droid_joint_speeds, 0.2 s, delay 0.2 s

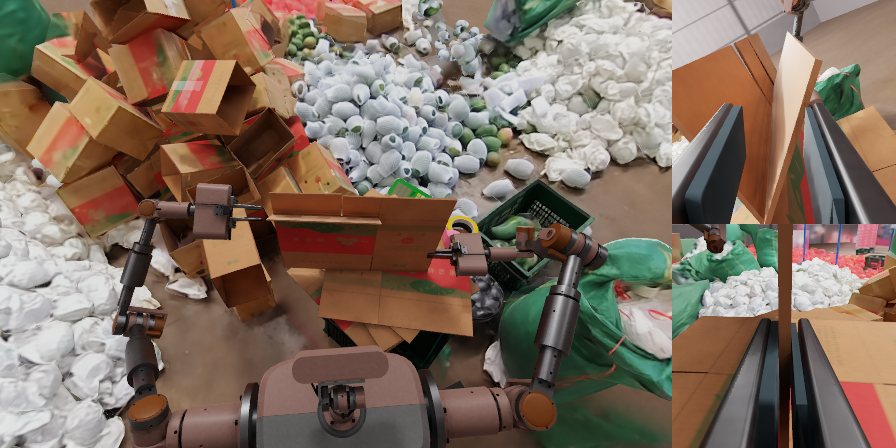R joints 13 60 -80 -68 63 -87 38, 480 -321 865, 9 99 -4, 100 -9 -1, 3. L joints -143 -63 117 -85 55 -75 -95, 492 186 1115, -11 -99 -1, -87 10 -48, 22. Camera -119 12 1940, 56 -3 -83, -6 -100 -1

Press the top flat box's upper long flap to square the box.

[0.00, 0.00, 0.00, 0.00, 0.00, 0.00, 0.00, 1.00, -0.01, 0.02, 0.00, 0.01, -0.02, -0.01, -0.03, 0.72]
